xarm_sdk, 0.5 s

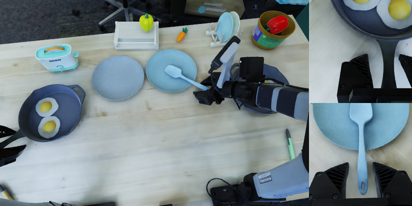R 384 -189 24, 52 52 -67, 70 -71 -1, 46. L 267 468 23, 41 -52 -75, -79 -62 0, 60. Camera 58 25 655, 41 -5 -91, -13 -99 0
right.set_servo_cartesian([384.4, -189.5, 23.8, -179.5, -47.8, 44.4])
right.set_gripper_position(414)
left.set_servo_cartesian([267.5, 467.7, 23.5, -179.7, -41.8, -52.0])
left.set_gripper_position(546)

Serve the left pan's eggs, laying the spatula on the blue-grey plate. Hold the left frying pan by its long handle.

right.set_servo_cartesian([384.4, -189.5, 23.7, -179.4, -47.8, 44.2])
right.set_gripper_position(13)
left.set_servo_cartesian([266.9, 467.1, 23.5, -180.1, -42.0, -51.7])
left.set_gripper_position(153)
